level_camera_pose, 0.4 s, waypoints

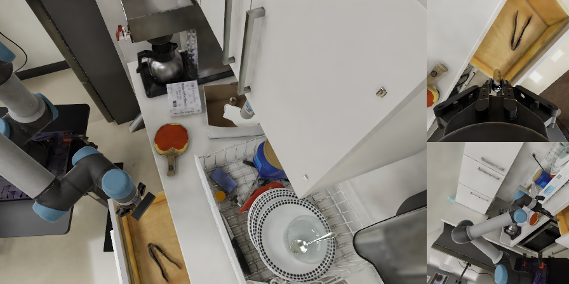R -285 1000 256, -8 99 6, -54 0 -84, 24. Camera 1076, 0 89 46, 100 0 0
R429750314492599506446500416024

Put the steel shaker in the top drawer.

R429784306486598510441500419001
